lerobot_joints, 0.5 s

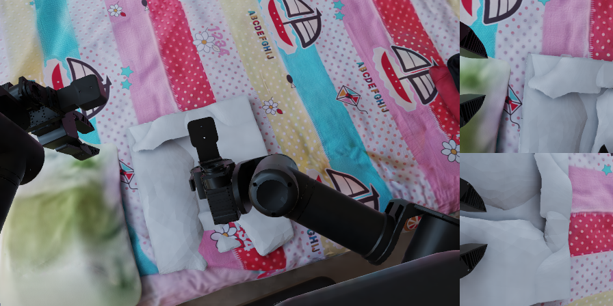R joints -16 -6 44 -91 -72 41 -71, 402 12 62, 44 -2 -90, -5 -100 -1, 40. L joints -54 37 -62 -68 -13 22 -73, 531 237 118, -1 -21 -98, -100 1 0, 45. Camera 160 54 929, 29 -10 -95, -34 -94 0
{"right_j1.pos": -15.5, "right_j2.pos": -6.1, "right_j3.pos": 43.7, "right_j4.pos": -91.2, "right_j5.pos": -71.8, "right_j6.pos": 41.0, "right_j7.pos": -71.2, "right_grip.pos": 43, "left_j1.pos": -53.8, "left_j2.pos": 36.6, "left_j3.pos": -61.9, "left_j4.pos": -67.6, "left_j5.pos": -13.2, "left_j6.pos": 21.5, "left_j7.pos": -73.1, "left_grip.pos": 48}

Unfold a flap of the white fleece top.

{"right_j1.pos": -17.8, "right_j2.pos": -8.1, "right_j3.pos": 47.9, "right_j4.pos": -89.7, "right_j5.pos": -74.6, "right_j6.pos": 36.9, "right_j7.pos": -71.0, "right_grip.pos": 42, "left_j1.pos": -53.8, "left_j2.pos": 36.6, "left_j3.pos": -61.9, "left_j4.pos": -67.6, "left_j5.pos": -13.2, "left_j6.pos": 21.5, "left_j7.pos": -73.1, "left_grip.pos": 48}
